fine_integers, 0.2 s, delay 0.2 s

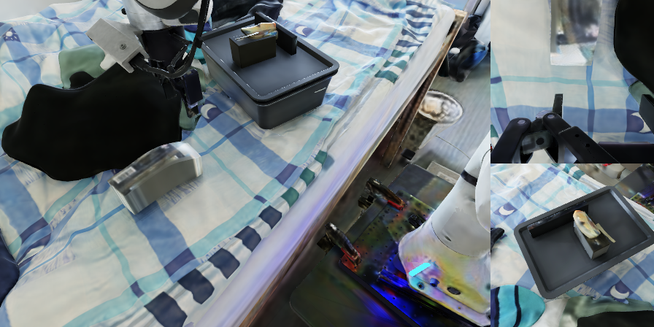R 521 255 170, -3 1 -100, 100 -8 -3, 77. Camera 76 495 563, 48 -43 -76, -70 -71 -3
52083,25451,16983,-22836,-21141,252,7681

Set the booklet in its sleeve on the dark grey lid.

50013,35363,14722,-22727,-21686,-4,7605
